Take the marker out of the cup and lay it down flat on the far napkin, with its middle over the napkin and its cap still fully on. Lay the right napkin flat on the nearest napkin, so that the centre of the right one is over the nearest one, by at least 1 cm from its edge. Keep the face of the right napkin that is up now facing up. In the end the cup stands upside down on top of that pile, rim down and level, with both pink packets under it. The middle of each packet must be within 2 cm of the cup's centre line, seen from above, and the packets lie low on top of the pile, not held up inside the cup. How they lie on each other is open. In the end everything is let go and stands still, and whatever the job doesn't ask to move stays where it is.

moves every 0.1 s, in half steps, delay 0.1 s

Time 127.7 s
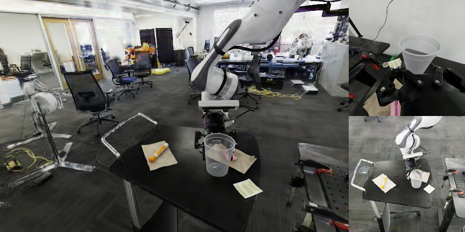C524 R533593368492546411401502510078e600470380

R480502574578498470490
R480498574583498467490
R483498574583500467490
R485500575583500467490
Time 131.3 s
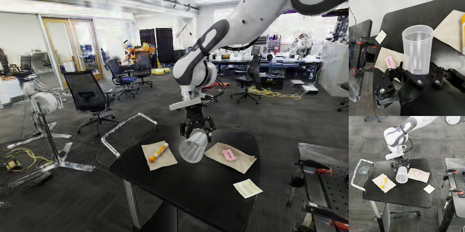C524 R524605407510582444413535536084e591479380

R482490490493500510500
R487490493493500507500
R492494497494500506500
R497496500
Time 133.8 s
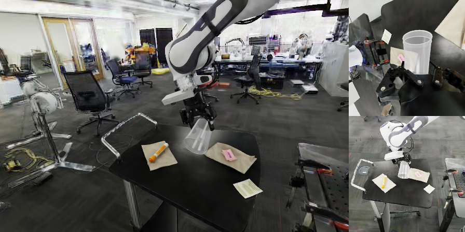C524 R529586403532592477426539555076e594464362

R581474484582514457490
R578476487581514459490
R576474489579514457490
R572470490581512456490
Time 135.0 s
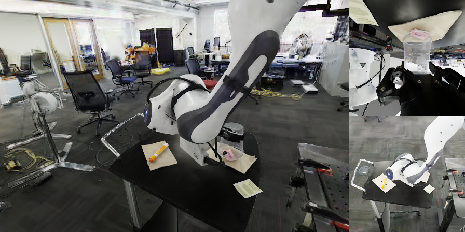C524 R555584395580544541453503588076e582471337

R490484513507496501490
R492484511507496501490
R494486508506496500490
R497490506
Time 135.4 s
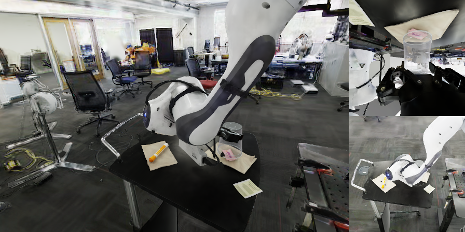C524 R555583397580543542453501588076e581472337

R499494501
hold
hold
hold
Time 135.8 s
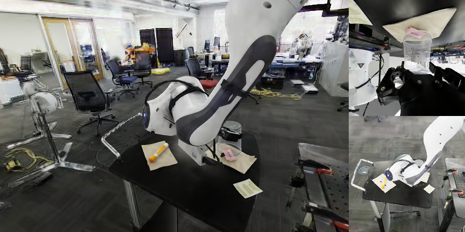C524 R554582397580542543452500588076e581472336

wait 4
R503508500
R503516500497500497490
R503522500
R503528500496500496490
R501530501
R500532500
R497528500e486520492
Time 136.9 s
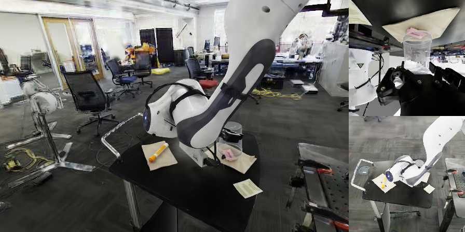C524 R555583397580541544452500588076e580473336

R494524500e489518492
R492520500
R492520497493500501490
R490520496493500501490
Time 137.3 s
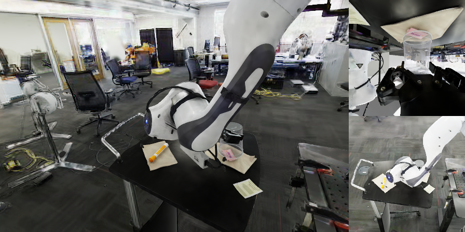C524 R555584398580540544452500588076e580474335

R490520496493500501490
R492518497493500501490
R493512499
R494506500
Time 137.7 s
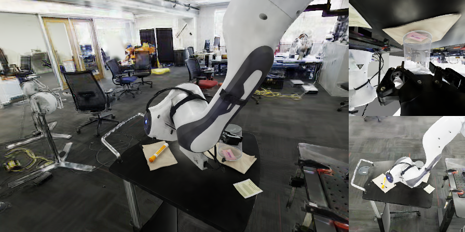C524 R555586397580541543452502588076e579475335

R497502500
hold
hold
hold
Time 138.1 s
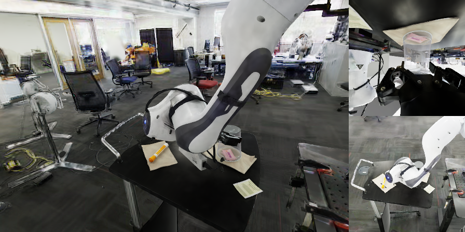C524 R554587397580542543452503588076e579475335

hold
R503500500
R503502500
R503504500501500499514
R503506500501500499509
R503506500500500500509
R501506499
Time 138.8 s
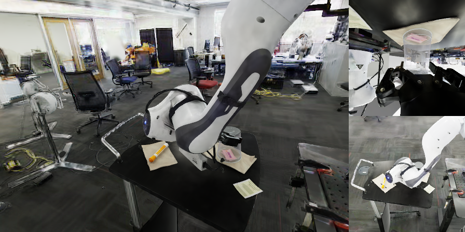C524 R554587398580542543452503587082e579475335

R492486494e500500486
R482470490e504496482
R473450484
R467436479
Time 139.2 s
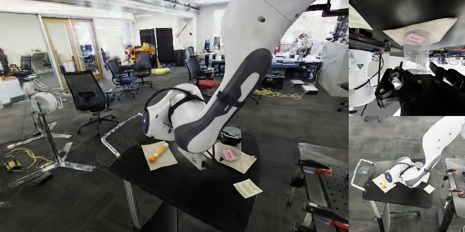C524 R553586397580542543451503587084e579475334

R460410472
R453390468
R455394469
R462408473
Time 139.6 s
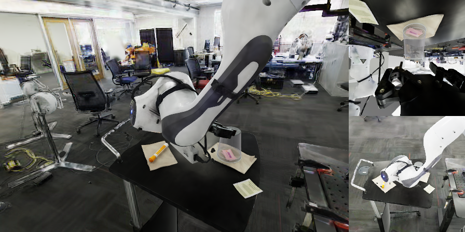C524 R546575394580542544451502587084e580474331

R480440483
R496466490
R506484497
R508490497
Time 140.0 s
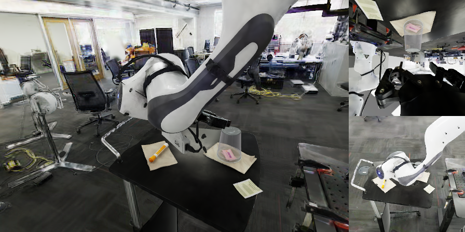C524 R541567391579543544451502587084e581472331

R508490497
R508490497
R507492499
R504494499
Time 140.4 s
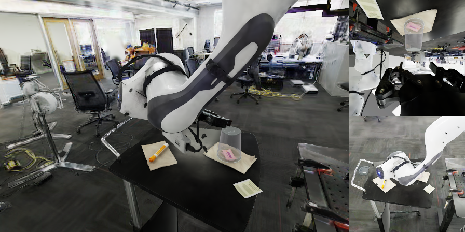C524 R542566391580542543451503587084e581472331

R501496499
hold
hold
hold
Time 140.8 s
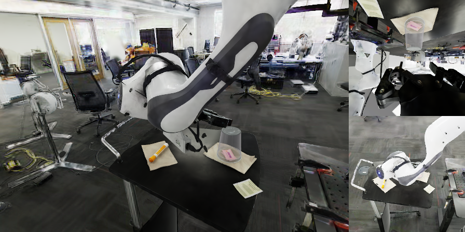C524 R542566391580541543451503587084e581472331

hold
hold
hold
hold
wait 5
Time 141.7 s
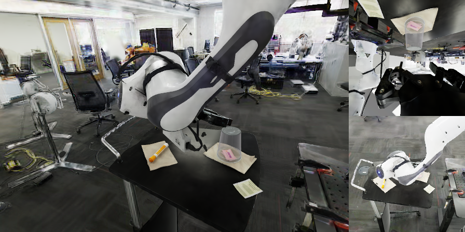C524 R542565391580542543452503588084e581472331

hold
hold
hold
hold
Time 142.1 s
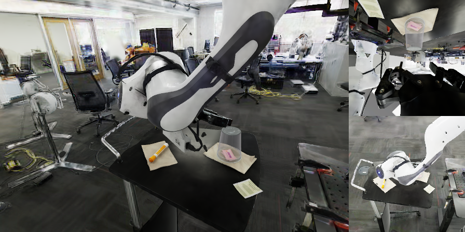C524 R542565391580542543452503588084e581472331

hold
hold
hold
hold
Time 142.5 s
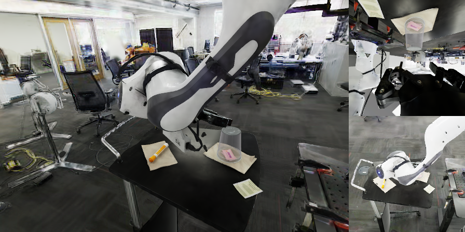C524 R542565391580542543452503588084e581472331

done
